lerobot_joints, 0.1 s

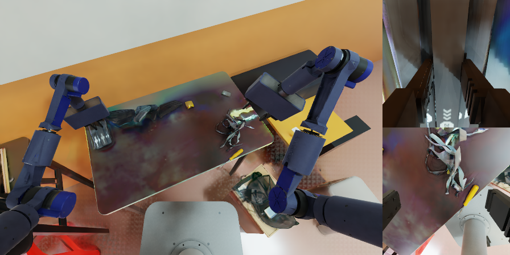R joints -59 107 101 -114 -5 123 21, 507 -225 211, 16 25 -95, -48 -82 -30, 67. L joints 37 91 -78 -64 -8 104 -40, 551 424 34, 1 0 -100, 49 -87 1, 19. Base. Head 0 60. Camera 135 -1 751, 50 0 -87, 0 -100 0
{"right_j1.pos": -58.7, "right_j2.pos": 107.4, "right_j3.pos": 101.2, "right_j4.pos": -113.8, "right_j5.pos": -5.2, "right_j6.pos": 122.9, "right_j7.pos": 20.8, "right_grip.pos": 81, "left_j1.pos": 37.2, "left_j2.pos": 90.6, "left_j3.pos": -78.5, "left_j4.pos": -63.8, "left_j5.pos": -7.5, "left_j6.pos": 104.1, "left_j7.pos": -40.5, "left_grip.pos": 23, "forward.pos": 0.0, "left.pos": 0.0, "turn_left.pos": 0.0, "pan.pos": 0.0, "tilt.pos": 60.0}

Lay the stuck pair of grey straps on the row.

{"right_j1.pos": -58.7, "right_j2.pos": 107.4, "right_j3.pos": 101.2, "right_j4.pos": -113.8, "right_j5.pos": -5.2, "right_j6.pos": 122.9, "right_j7.pos": 20.8, "right_grip.pos": 81, "left_j1.pos": 37.2, "left_j2.pos": 90.7, "left_j3.pos": -78.3, "left_j4.pos": -63.1, "left_j5.pos": -7.4, "left_j6.pos": 103.9, "left_j7.pos": -40.5, "left_grip.pos": 7, "forward.pos": 0.0, "left.pos": 0.0, "turn_left.pos": 0.0, "pan.pos": 0.0, "tilt.pos": 60.0}
